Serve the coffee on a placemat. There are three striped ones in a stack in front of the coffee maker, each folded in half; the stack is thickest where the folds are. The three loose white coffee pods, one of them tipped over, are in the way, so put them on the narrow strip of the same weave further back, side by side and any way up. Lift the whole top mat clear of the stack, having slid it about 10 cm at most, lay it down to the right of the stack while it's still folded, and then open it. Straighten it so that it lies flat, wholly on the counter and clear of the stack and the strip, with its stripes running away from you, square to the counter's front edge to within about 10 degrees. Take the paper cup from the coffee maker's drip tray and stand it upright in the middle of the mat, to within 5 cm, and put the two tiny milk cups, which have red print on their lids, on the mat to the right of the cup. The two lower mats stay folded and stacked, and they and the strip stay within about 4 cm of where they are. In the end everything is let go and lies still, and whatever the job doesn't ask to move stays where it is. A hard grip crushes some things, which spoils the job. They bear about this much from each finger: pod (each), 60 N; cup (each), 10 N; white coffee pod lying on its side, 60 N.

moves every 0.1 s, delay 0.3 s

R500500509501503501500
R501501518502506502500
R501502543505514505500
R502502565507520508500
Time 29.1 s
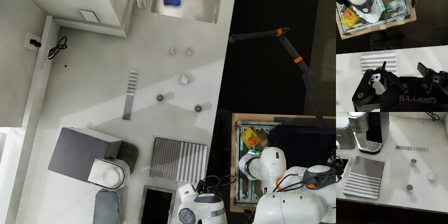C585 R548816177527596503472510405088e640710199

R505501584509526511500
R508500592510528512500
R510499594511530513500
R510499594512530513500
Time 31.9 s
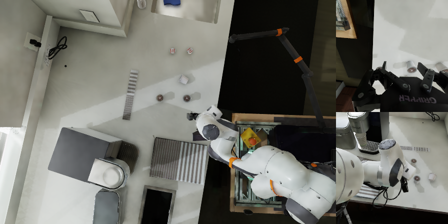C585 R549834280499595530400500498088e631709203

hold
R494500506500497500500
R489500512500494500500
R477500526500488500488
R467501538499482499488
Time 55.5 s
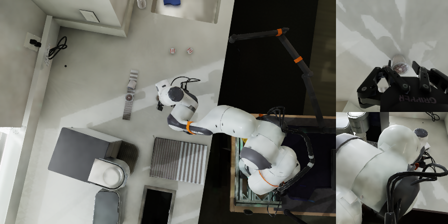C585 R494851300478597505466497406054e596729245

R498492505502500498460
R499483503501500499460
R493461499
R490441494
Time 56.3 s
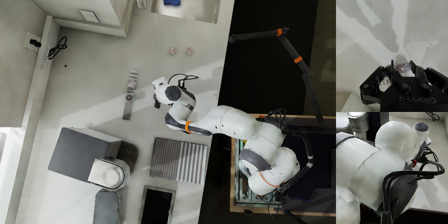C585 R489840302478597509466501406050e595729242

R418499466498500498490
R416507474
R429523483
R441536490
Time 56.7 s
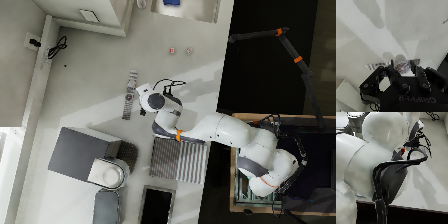C585 R467830288477597509467501406050e587732239

R463545498
R479547504
R490536507
R494524508
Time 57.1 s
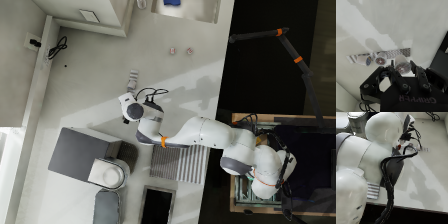C585 R449838280478597508467500406050e575744239

R496510506
R496501504
R497497502
R498496502
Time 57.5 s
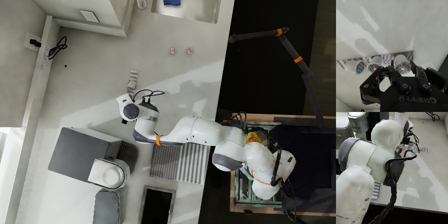C585 R447849281480598507466500406050e570751241

R499498502
R499498502
R500499501
hold
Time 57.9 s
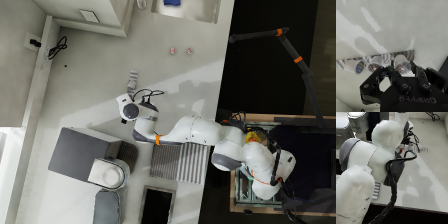C585 R447848282479598508466500406050e570752241

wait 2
R501503501
R501505502
R502507502
R502508502
R501507501500500500524
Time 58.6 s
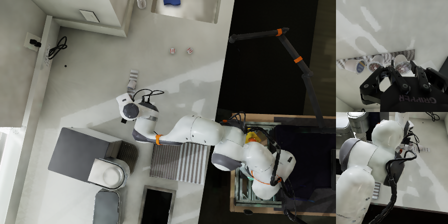C585 R447848282479597508466500406050e570752241

R500505500500499500524
R500502500500499500524
R499500500500499501516
R501491499500499501507
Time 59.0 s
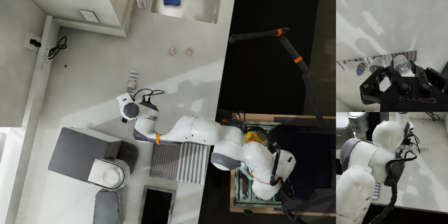C585 R447850283480598508466500406057e570753241

R504482498
R515466489499499500500
R526451480498498499500
R546461457495496498508
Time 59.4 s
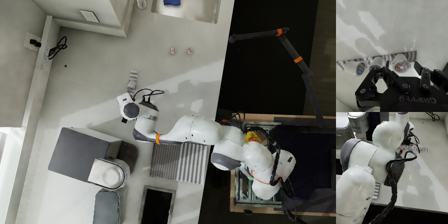C585 R447849283479597508466500406074e570751241

R564476436491494497508
R576493420490492496506
R580503414490491496500
R576508410490491496500
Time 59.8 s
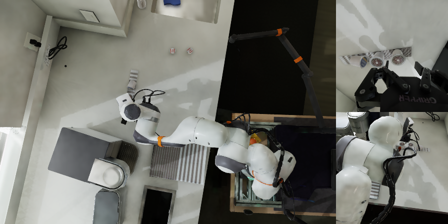C585 R450839277478597506467498406082e575743238

R571508408491491497500
R557507406492491498507
R545507405492491498507
R527506410493491498506
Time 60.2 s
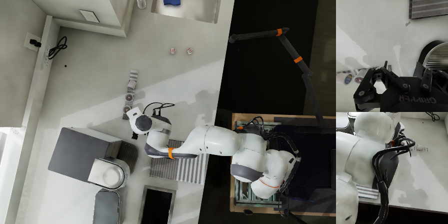C585 R466841252481598494473489404082e585731233

R513507417493492499500
R501505432494493499500
R494505444494495499500
R493504461495498500500
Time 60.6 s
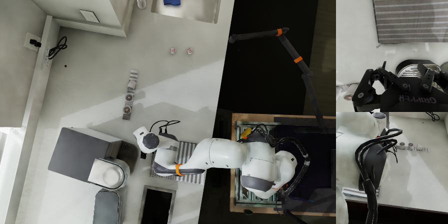C585 R474844225485598485481482403088e588725226

R492504472495499500500
R494502483496500500500
R496501490497501500500
R498500493497501500500
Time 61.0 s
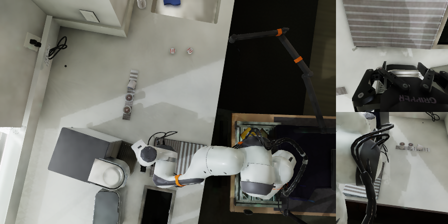C585 R473845211486597481486479403088e587726224

R499499493
R499498493
R500498493
R500499494
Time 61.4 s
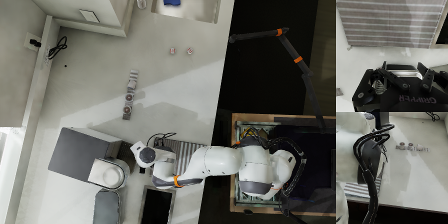C585 R472845211486597480486478403088e586726224

R500499496
R501500498
hold
hold
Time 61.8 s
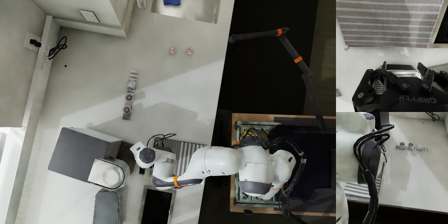C585 R472845209486597479485477404088e586726224

hold
hold
hold
hold
